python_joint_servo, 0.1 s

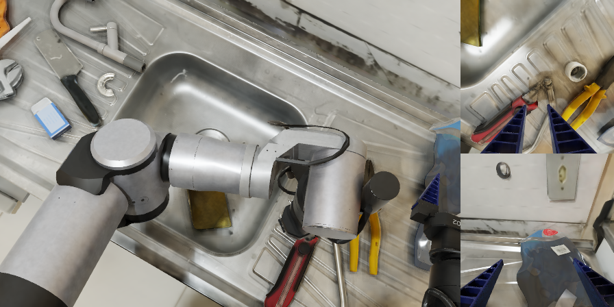R joints -10 -9 -4 -116 -18 45 -96, 533 -217 225, 95 15 -28, 15 -99 -4, 103. L joints -76 24 -56 -85 68 94 -34, 370 -20 161, 5 -3 -100, 79 -61 5, 32. Camera 185 45 1029, 25 14 -96, 49 -87 0
right.servo_j([-0.168, -0.153, -0.062, -2.021, -0.317, 0.778, -1.668])
right.gripper.move(0.103)
left.servo_j([-1.322, 0.426, -0.980, -1.477, 1.181, 1.648, -0.590])
left.gripper.move(0.032)

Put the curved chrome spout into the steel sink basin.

left.servo_j([-1.392, 0.285, -0.996, -1.310, 1.166, 1.624, -0.577])
left.gripper.move(0.031)
